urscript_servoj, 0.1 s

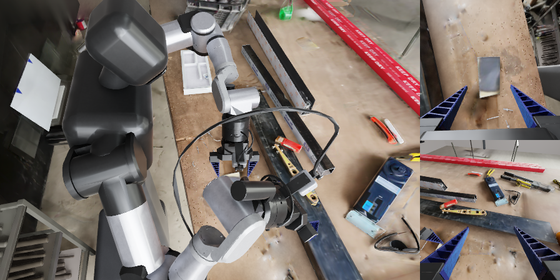R joints -19 -48 -27 -131 -60 90 -82, 444 -315 232, 79 22 -57, 28 -96 1, 103. L joints -103 36 -91 -95 -77 -49 -71, 319 -103 68, -7 -41 -91, -99 15 0, 103. Camera 151 -557 871, 11 61 -79, 98 -18 0
servoj([-0.3292, -0.8331, -0.4780, -2.2897, -1.0505, 1.5684, -1.4376]) # right
rq_move(0) # right
servoj([-1.7995, 0.6227, -1.5809, -1.6649, -1.3356, -0.8482, -1.2326]) # left
rq_move(0) # left

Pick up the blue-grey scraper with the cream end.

servoj([-1.7942, 0.6135, -1.5854, -1.6605, -1.3511, -0.8389, -1.2492]) # left
rq_move(24) # left
